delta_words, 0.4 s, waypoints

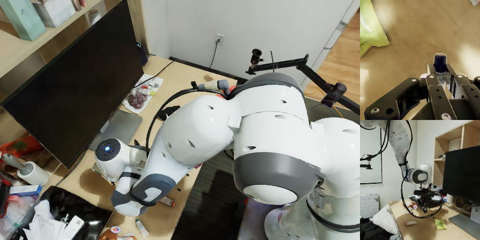R -198 869 279, -2 100 1, 35 1 -93, 17. Camera 921, 0 82 57, 100 0 0

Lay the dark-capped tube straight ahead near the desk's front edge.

R right 12 up 12 near 3 tipright 1 close 17
